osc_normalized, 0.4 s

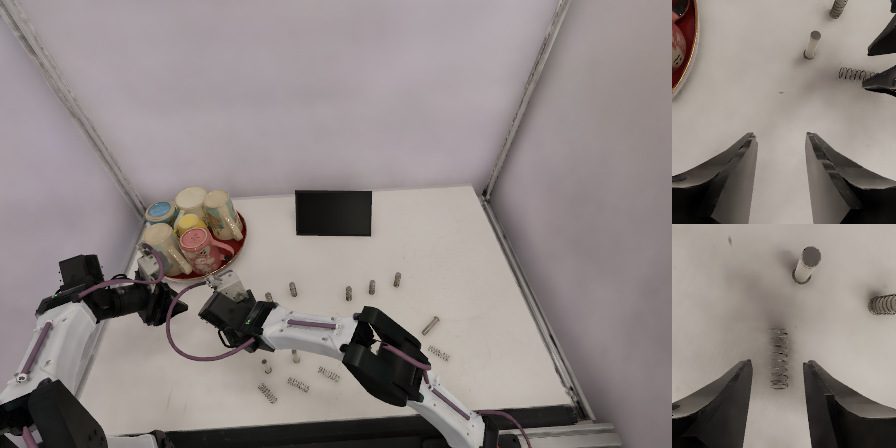R 292 180 52, 60 34 -72, 50 -86 1, 39. L 317 311 149, 53 -64 -56, -76 -65 2, 36. Camera -105 -46 859, 66 -1 -75, -5 -100 -3

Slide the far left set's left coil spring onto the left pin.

[-0.001, 0.001, -0.105, 0.000, 0.000, 0.000, 0.13, 0.001, 0.000, -0.005, -0.001, 0.004, -0.001, 0.15]
